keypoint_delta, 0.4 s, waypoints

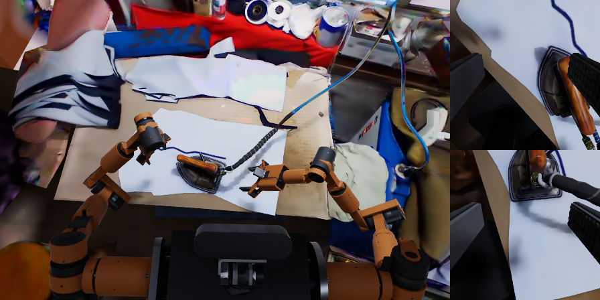R 75 1170 381, -58 79 22, 41 4 91, 73. L -255 1149 468, -9 99 7, 67 1 74, 72. Camera 1380, 0 92 39, 100 0 0

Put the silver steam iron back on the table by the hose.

R355522581509505496498503491 L500500500503500504497500497
